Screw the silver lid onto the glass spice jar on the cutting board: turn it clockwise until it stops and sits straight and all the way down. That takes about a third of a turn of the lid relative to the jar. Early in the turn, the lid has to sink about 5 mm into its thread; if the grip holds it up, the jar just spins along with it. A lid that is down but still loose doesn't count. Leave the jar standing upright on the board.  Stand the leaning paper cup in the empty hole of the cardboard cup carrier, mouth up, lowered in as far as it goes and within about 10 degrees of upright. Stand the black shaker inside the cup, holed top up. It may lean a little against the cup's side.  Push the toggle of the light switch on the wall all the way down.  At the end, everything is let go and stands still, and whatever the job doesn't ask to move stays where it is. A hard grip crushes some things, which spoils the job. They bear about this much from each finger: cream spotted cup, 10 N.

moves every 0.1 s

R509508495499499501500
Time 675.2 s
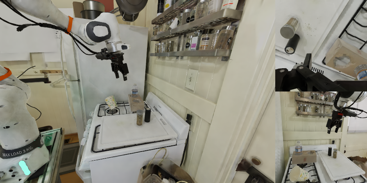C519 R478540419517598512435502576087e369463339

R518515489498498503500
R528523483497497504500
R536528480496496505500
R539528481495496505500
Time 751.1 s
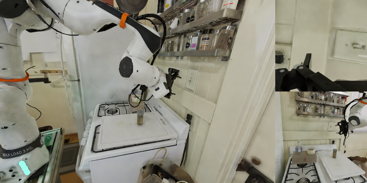C519 R559537390576531557525405519087e407468353

done
